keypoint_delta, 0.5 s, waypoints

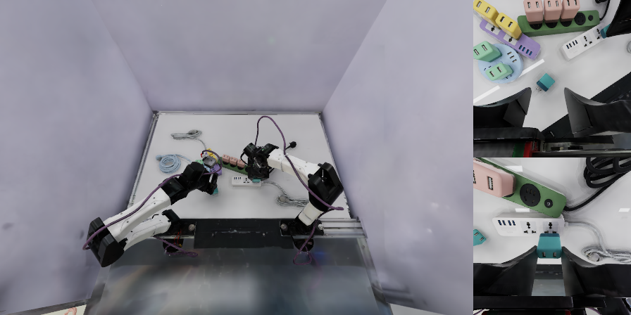R 105 855 395, -1 98 22, 100 2 0, 41. L -126 821 356, 42 70 57, 86 -11 -50, 68. Camera 944, 0 86 52, 100 0 0

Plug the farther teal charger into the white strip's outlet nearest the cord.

R496514503552503491469500491 L500500500496501502503500497
